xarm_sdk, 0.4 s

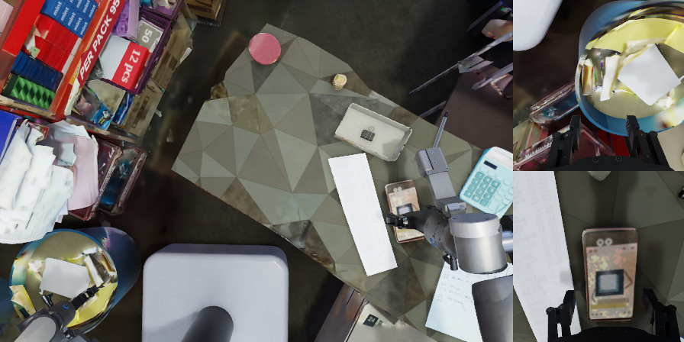R 390 -475 701, 9 1 -100, 19 -98 1, 71. L 143 323 466, 0 14 -99, -54 83 12, 49. Camera 453 -200 1504, 3 5 -100, 0 -100 -5
right.set_servo_cartesian([389.8, -475.1, 700.9, 179.3, -4.9, 11.2])
right.set_gripper_position(839)
left.set_servo_cartesian([142.5, 323.3, 465.5, 173.2, 4.6, -147.5])
left.set_gripper_position(573)

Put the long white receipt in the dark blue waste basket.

right.set_servo_cartesian([383.7, -417.6, 707.6, 177.5, -2.4, 13.6])
right.set_gripper_position(355)
left.set_servo_cartesian([160.5, 293.6, 502.6, 182.8, 2.5, -132.9])
left.set_gripper_position(584)
